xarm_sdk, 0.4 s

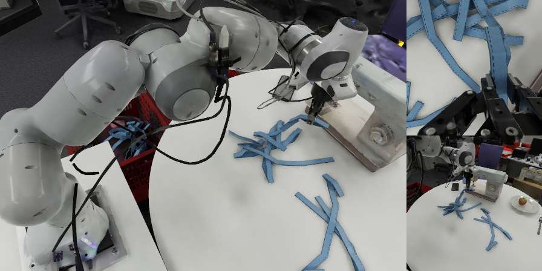R 773 -53 154, 1 1 -100, 88 47 1, 20. Camera 144 -432 843, 31 55 -77, 87 -49 0
arm.set_servo_cartesian([773.0, -52.7, 153.5, 179.4, 0.0, 118.2])
arm.set_gripper_position(195)

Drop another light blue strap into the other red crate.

arm.set_servo_cartesian([714.4, 4.8, 290.6, 180.1, -0.2, 117.9])
arm.set_gripper_position(1)
